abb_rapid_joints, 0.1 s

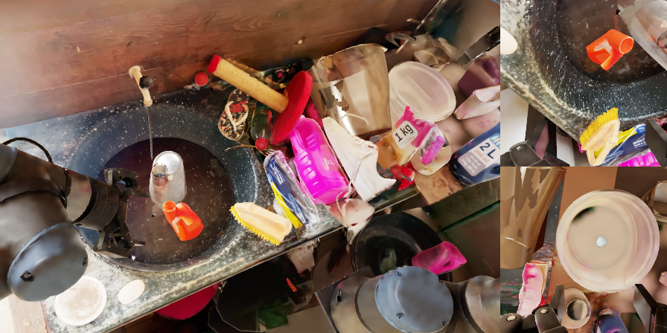R joints -125 -96 -89 -76 93 -46, 403 -733 481, 16 -6 -99, 16 -98 9, 64. L joints -79 -77 -132 -74 60 -50, 339 93 315, -10 -53 -84, 91 -40 15, 87. Camera 105 131 982, 35 -37 -86, -42 -88 21
T_ROB_R: MoveAbsJ [-124.9,-96.1,-88.8,-75.6,92.6,-45.5], vmax, fine, tool0;
T_ROB_R: g_MoveTo 63.8;
T_ROB_L: MoveAbsJ [-79.4,-76.9,-131.8,-74.2,60.1,-50.5], vmax, fine, tool0;
T_ROB_L: g_MoveTo 87.0;

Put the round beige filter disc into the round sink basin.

T_ROB_R: g_MoveTo 63.9;
T_ROB_L: MoveAbsJ [-79.3,-75.7,-135.6,-68.6,66.6,-65.5], vmax, fine, tool0;
T_ROB_L: g_MoveTo 87.6;
